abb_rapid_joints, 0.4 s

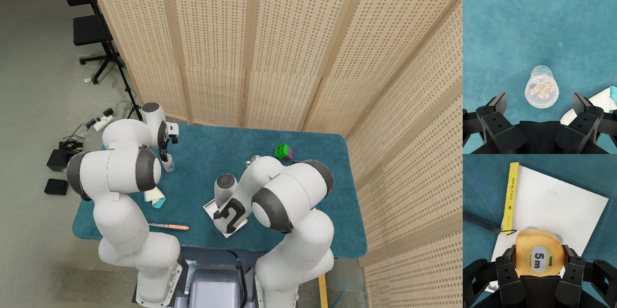R joints 21 8 19 -162 -12 169 125, 264 -1 34, 0 0 -100, -88 47 1, 55. L joints 2 6 6 -136 0 142 39, 502 320 147, 0 1 -100, -97 -24 0, 85. Camera -178 -43 1234, 54 3 -84, 9 -100 2
T_ROB_R: MoveAbsJ [21.1,7.9,18.9,-161.5,-12.3,168.7,124.9], vmax, fine, tool0;
T_ROB_R: g_MoveTo 54.8;
T_ROB_L: MoveAbsJ [1.7,6.4,6.2,-135.7,-0.5,142.1,39.3], vmax, fine, tool0;
T_ROB_L: g_MoveTo 84.8;

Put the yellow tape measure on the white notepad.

T_ROB_R: MoveAbsJ [21.1,8.2,18.7,-161.3,-12.9,168.9,125.3], vmax, fine, tool0;
T_ROB_R: g_MoveTo 14.7;
T_ROB_L: MoveAbsJ [1.7,5.7,6.2,-136.5,-0.5,142.0,39.4], vmax, fine, tool0;
T_ROB_L: g_MoveTo 85.0;
